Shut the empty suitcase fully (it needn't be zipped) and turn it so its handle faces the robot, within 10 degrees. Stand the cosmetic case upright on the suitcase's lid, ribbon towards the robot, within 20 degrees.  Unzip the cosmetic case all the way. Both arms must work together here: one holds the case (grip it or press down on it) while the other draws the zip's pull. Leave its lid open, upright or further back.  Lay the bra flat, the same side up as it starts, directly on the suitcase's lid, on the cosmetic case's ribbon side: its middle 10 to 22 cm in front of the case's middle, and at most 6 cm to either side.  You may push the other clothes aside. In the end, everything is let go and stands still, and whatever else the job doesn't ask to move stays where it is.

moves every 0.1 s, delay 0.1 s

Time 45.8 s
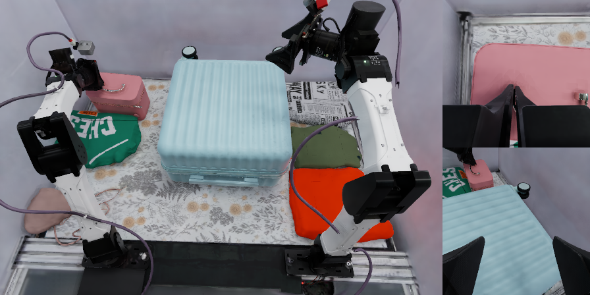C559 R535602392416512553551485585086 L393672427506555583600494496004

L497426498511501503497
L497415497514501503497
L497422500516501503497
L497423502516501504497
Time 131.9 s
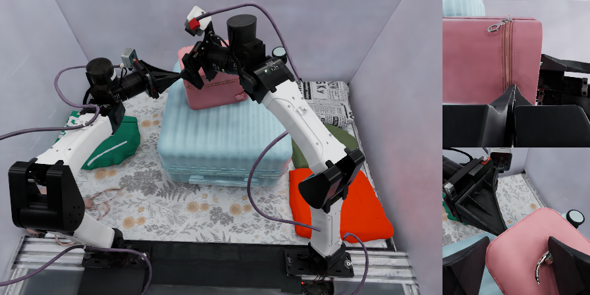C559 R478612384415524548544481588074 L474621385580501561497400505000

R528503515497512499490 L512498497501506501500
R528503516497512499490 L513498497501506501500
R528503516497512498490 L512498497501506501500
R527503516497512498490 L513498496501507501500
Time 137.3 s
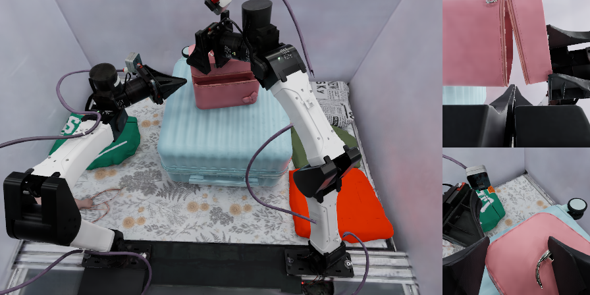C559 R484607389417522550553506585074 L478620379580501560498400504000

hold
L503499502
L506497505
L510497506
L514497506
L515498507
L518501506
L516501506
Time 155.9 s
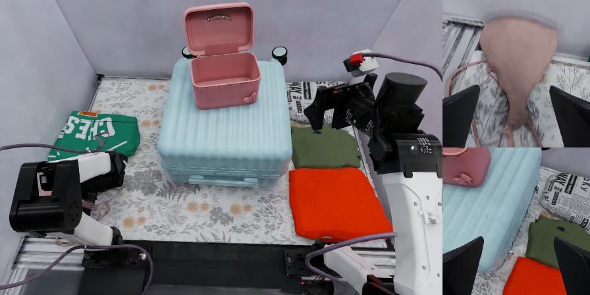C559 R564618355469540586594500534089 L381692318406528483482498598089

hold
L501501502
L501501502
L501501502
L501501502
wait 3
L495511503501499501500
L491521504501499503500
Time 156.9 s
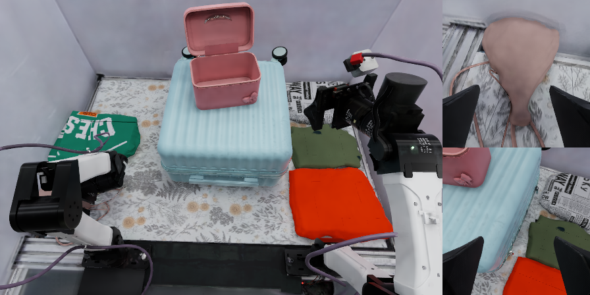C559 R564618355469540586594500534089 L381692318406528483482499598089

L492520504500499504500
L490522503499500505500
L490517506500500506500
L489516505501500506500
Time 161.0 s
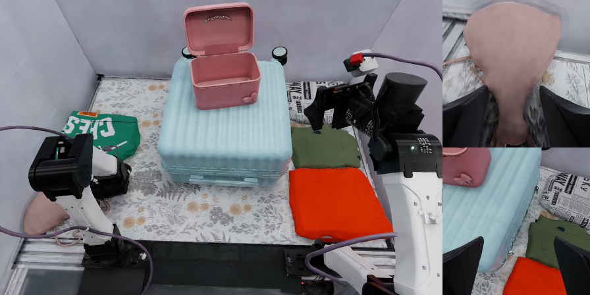C559 R564618355469540586594500534089 L377704319403517482481499598064

L510465513501509501490
L508473508498507501490
L505482503495505501490
L503489502495504501490
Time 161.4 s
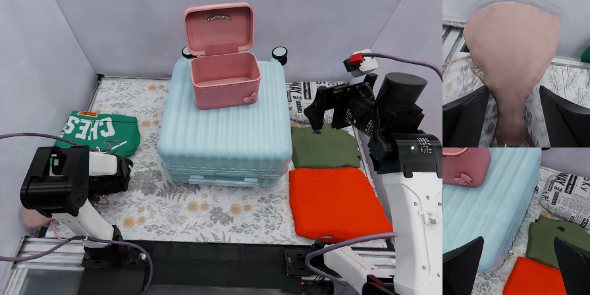C559 R564618355469540586594500534089 L379697322402518488487495599064

L502490503496503501490
L502491504498503501490
L502491505498503501490
L502491505499503501490
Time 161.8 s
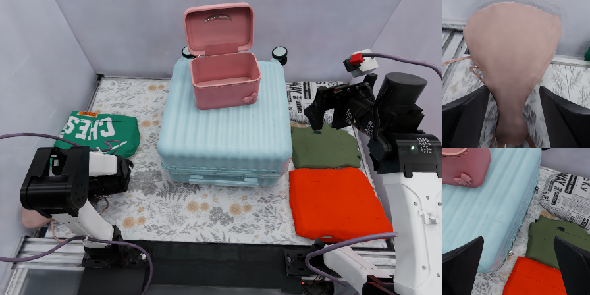C559 R564618355469540586594500534089 L380697321402518488488498599064

L501492505
L500495504
L499497502
L499499501
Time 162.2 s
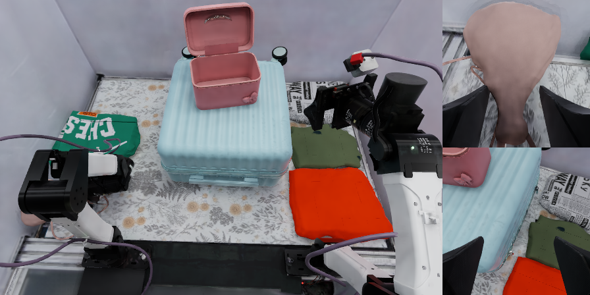C559 R564618355469540586594500534089 L380695322402518490490499599064

hold
L499499501
L499499501
hold
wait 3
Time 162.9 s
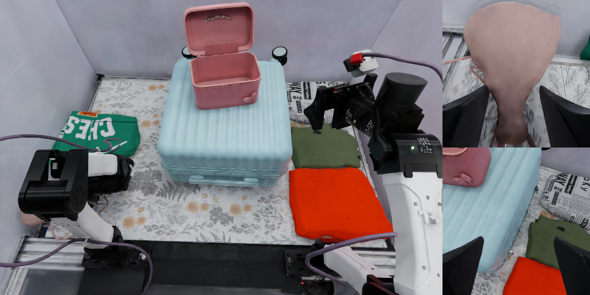C559 R564618355469540586594500534089 L380695322402518490490499599064

hold
hold
hold
hold
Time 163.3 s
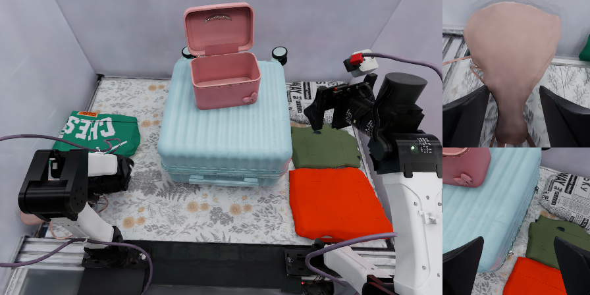C559 R564618355469540586594500534089 L380695322402517491490499600064

L503490511501508500490
L505479522501515500490
L508469531501522500490
L508464538499526501490
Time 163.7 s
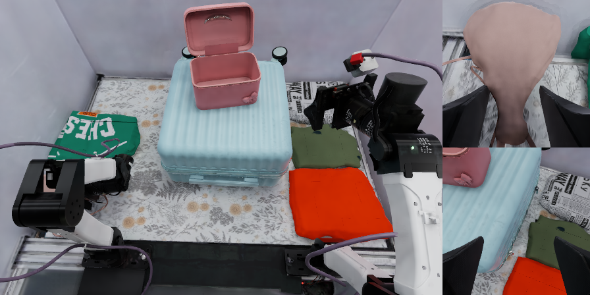C559 R564618355469540586594500534089 L381692325402518499498496600064

L509465541495527502490
L510467543493529502490
L513464546495532501490
L515462548497534500490
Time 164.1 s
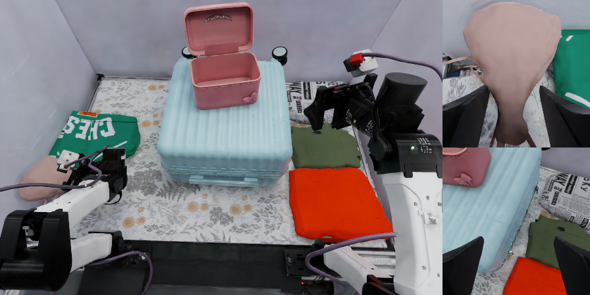C559 R564618355469540586594500534089 L384682333403516519519497598064

L518464546498535499490
L521469543497536499490
L523471541497537499490
L525468541499537499490
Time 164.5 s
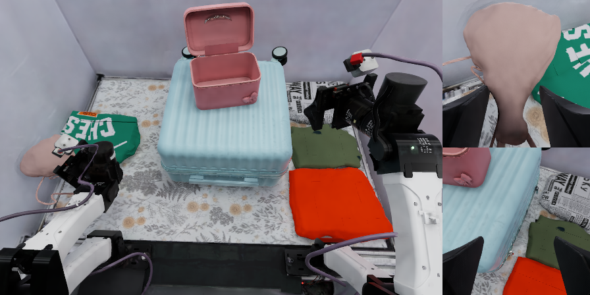C559 R564618355469540586594500534089 L387672341411516542543500590064

L526464542501537499490
L527463541501537499490
L527464539501537499490
L528465537501537499490
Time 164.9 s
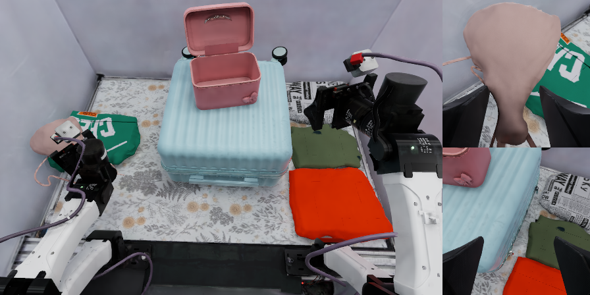C559 R564618355469540586594500534089 L394662349426517565566500575064

L531465535501538499490
L534465532502538499490
L538466527503539499490
L541467522503539498490
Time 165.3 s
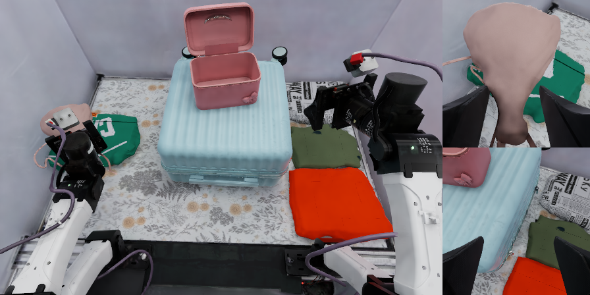C559 R564618355469540586594500534089 L399655355445520581583501556064

L545468517504539498490
L548468513504539499490
L550468510505539499490
L550469507505539499490
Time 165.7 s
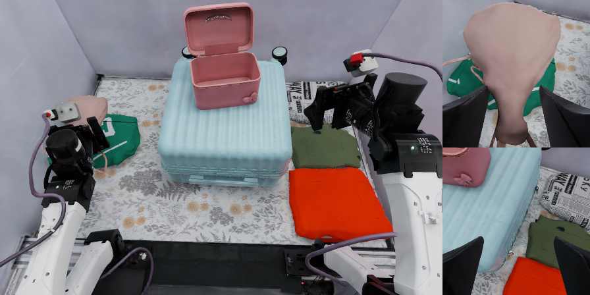C559 R564618355469540586594500534089 L408650356470523592595499531064

L550467506506539499490
L551466505506539499490
L552465503507539499490
L552465501507539499490
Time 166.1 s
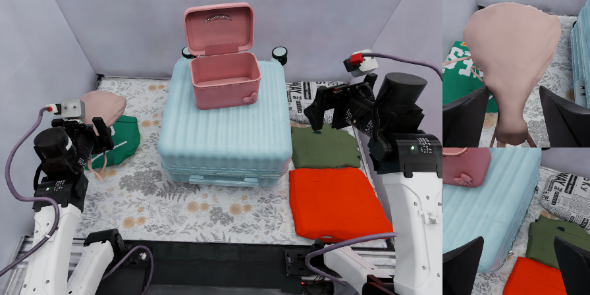C559 R564618355469540586594500534089 L417645356496524597600497505063

L553465498508539499490
L555468495507539499490
L558472491507540499490
L560476487506539499490
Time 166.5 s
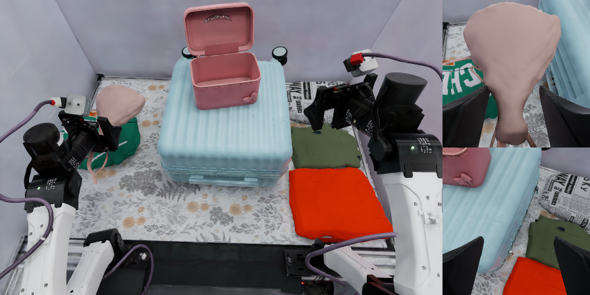C559 R564618355469540586594500534089 L428639354522522595597496478063

L563479482506539499490
L565479479506539499490
L553480482507532499490
L551480481507531498490
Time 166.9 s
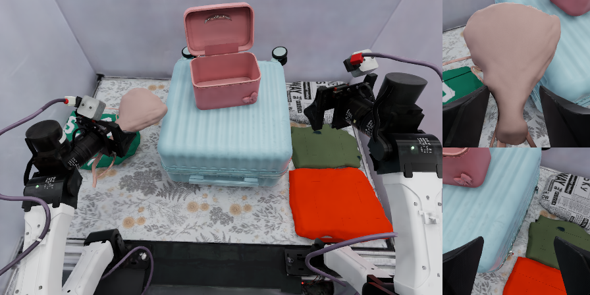C559 R564618355469540586594500534089 L441638349547523585588494453063

L551480479507531498490
L545479481507528498490
L548478480508529498490
L549479481507528497490
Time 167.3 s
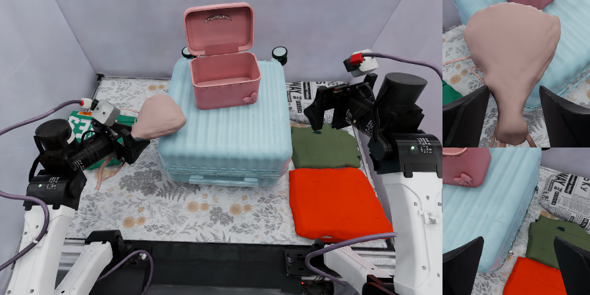C559 R564618355469540586594500534089 L452637344562523575577494437063

L544482484507525497490
L548483488506523497490
L548483492506520497490
L545482495507518496490
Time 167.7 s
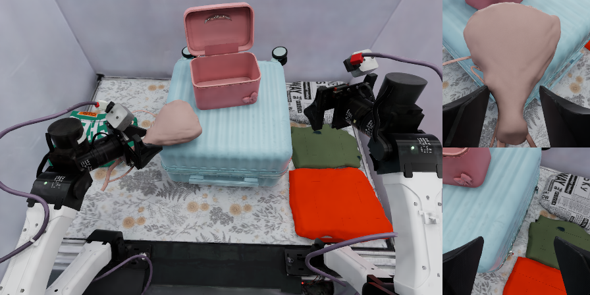C559 R564618355469540586594500534089 L463637339574523563565494425063

L545480501508514496490
L544478507509510495490
L542477508509508494490
L547477509508509493490
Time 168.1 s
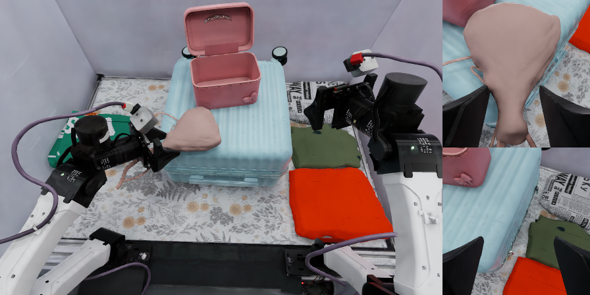C559 R564618355469540586594500534089 L475640337581526553556494417063

L546475511508507492490
L544472510509507492490
L547473510509507492490
L547476511508507492490
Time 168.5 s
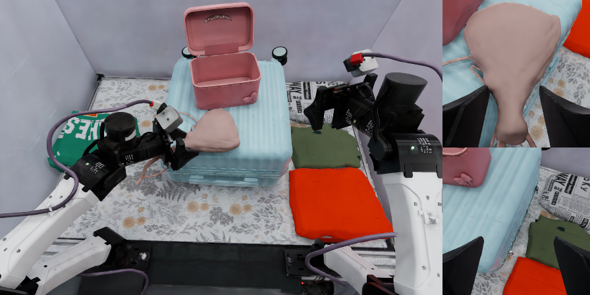C559 R564618355469540586594500534089 L487641339583527549552495415063

L546483510507506492490
L542487511506505491490
L530486508505504491490
L526487507504504492490
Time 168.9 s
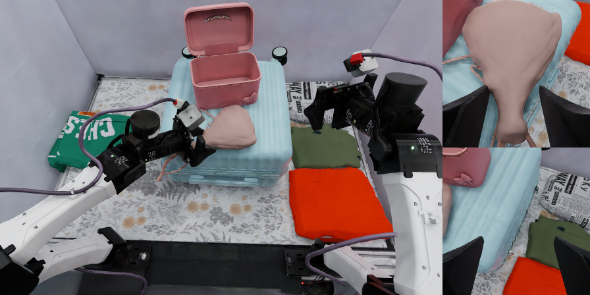C559 R564618355469540586594500534089 L498643342584526548550497414063

L524489505504504492490
L525491504503505493490
L523493502503505493490
L520494501502505493490
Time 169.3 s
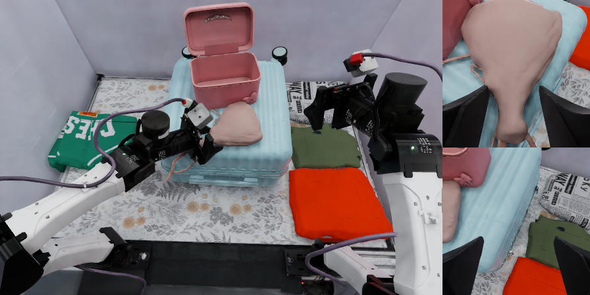C559 R564618355469540586594500534089 L502645345583525550552498414063

L518494499502506493490
L517494498502506493490
L515497497501506494490
L513500496501506494490
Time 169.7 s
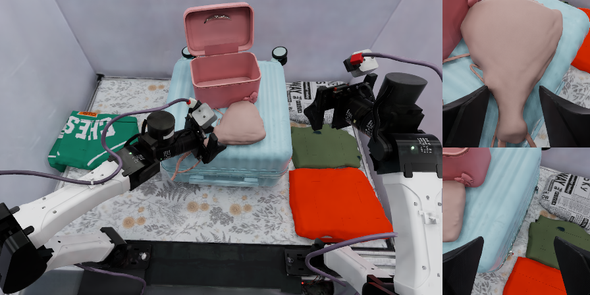C559 R564618355469540586594500534089 L504645346583524550552498415063

L512502495501506494490
L511502495501506494490
L510501494500506495490
L510500494500506496490
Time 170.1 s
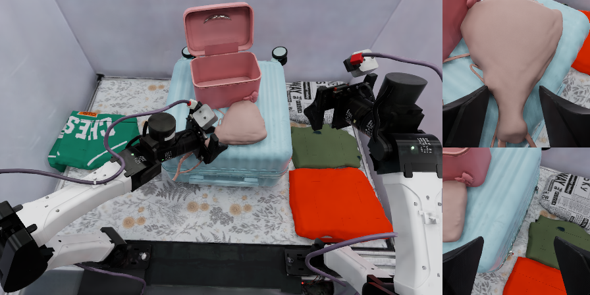C559 R564618355469540586594500534089 L505646346583522551552499415063

L510500494500506496490
L510500494500506496490
L510500494500506496490
L509500495500506496490
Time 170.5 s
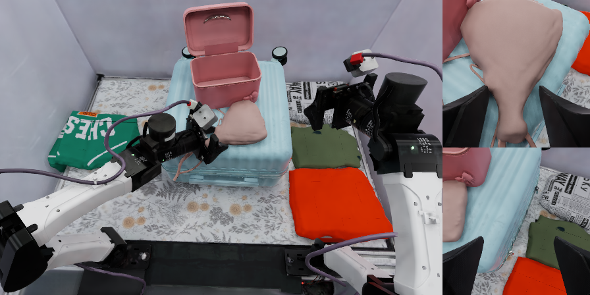C559 R564618355469540586594500534089 L505646346584521551552499415063

L508500494499506497490
L506500494499505498490
L503500495499504499490
L501500496
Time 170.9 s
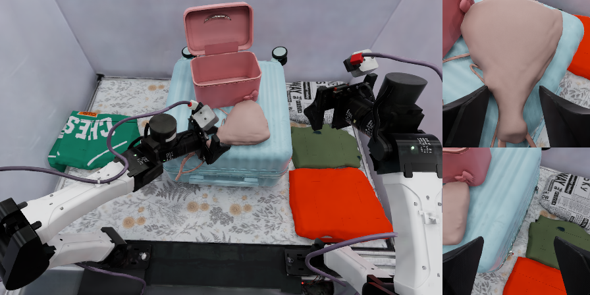C559 R564618355469540586594500534089 L507646346586519548549497413063

L500500498
hold
hold
hold
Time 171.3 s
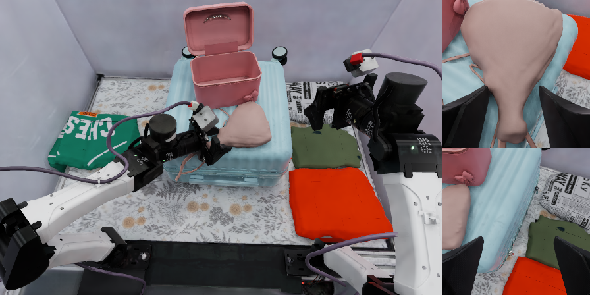C559 R564618355469540586594500534089 L508646345587519546547496412063

L498500501
hold
L498500501
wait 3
L501501499500497500490
L504502498500494500490
L504502498500494500490
L506502497500493500490
L505503497499492500490
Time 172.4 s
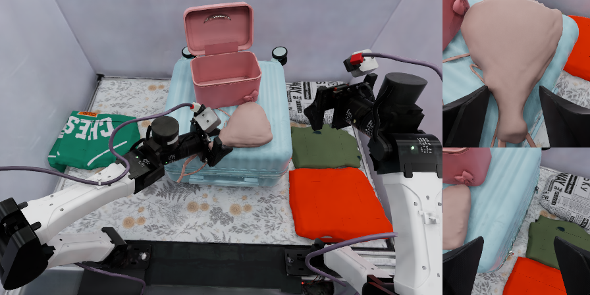C559 R564618355469540586594500534089 L509646344586519548550497413063

L504503498499493500490
L503503498499494500490
L502504499499494500490
L501503499499496500490
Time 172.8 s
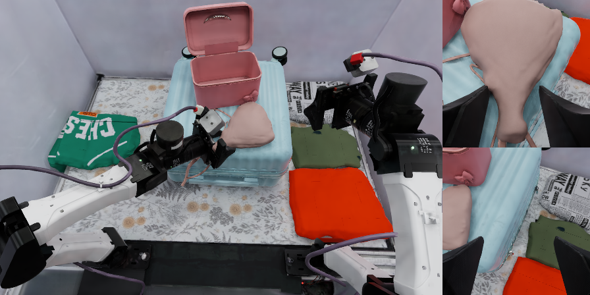C559 R564618355469540586594500534089 L510646343583519552554497416063

L501503499499497500490
L501503499
L501503499
L501503499
